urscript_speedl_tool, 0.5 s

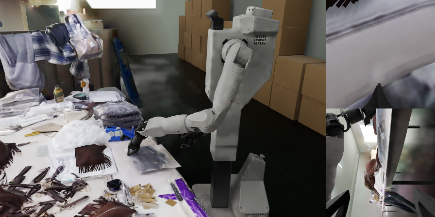R 133 919 1819, -63 -1 -78, 0 100 -1, 80. L -217 908 1627, -48 88 0, 3 1 100, 0. Base. Camera 940, 0 34 94, 100 0 0

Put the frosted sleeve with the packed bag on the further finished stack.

speedl(in_tool([0.000, 0.000, 0.000, 0.00, 0.00, 0.00]), a=5) # right
rq_move(29) # right
speedl(in_tool([-0.082, 0.083, -0.061, 0.01, 0.03, -0.01]), a=5) # left
rq_move(255) # left
set_base([0.000, 0.000, 0.000])
